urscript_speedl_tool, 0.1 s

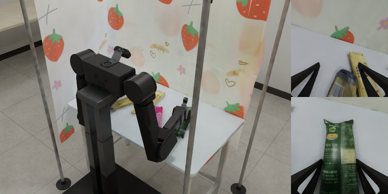R 244 1204 1533, 24 74 62, 94 -1 -35, 85. L -56 1148 1817, 62 38 68, 78 -30 -54, 99. Camera 1225, 0 56 83, 100 0 0

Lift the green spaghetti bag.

speedl(in_tool([0.016, 0.002, -0.006, 0.00, 0.00, 0.00]), a=5) # right
rq_move(143) # right
speedl(in_tool([0.000, 0.000, 0.000, 0.02, 0.01, -0.07]), a=5) # left
rq_move(2) # left
